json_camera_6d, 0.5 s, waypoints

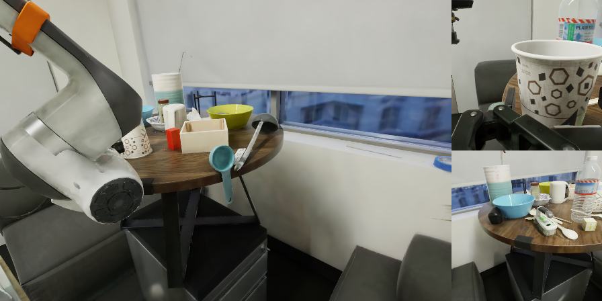R -352 -14 568, -61 -24 75, 79 -28 55, 88. Camera 246, -5 -93 -37
{"arm": {"position": [-0.352, -0.014, 0.568], "rotation": [-0.079, -0.929, -0.360, 0.787, -0.280, 0.549], "gripper": 0.088}}

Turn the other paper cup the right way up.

{"arm": {"position": [-0.300, -0.120, 0.530], "rotation": [-0.121, -0.954, -0.275, 0.813, -0.254, 0.524], "gripper": 0.072}}
